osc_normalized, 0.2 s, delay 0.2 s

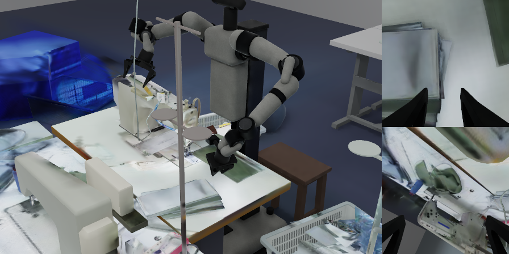R 395 -136 329, 56 2 -82, -53 78 -34, 89. L 343 342 96, -10 -37 -92, -97 25 1, 36. Camera 1355 1468 1085, -55 -70 -47, -79 62 0

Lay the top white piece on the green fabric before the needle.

[0.000, 0.000, 0.000, 0.000, 0.000, 0.000, -0.98, -0.003, -0.005, 0.003, 0.000, 0.000, 0.000, 0.28]
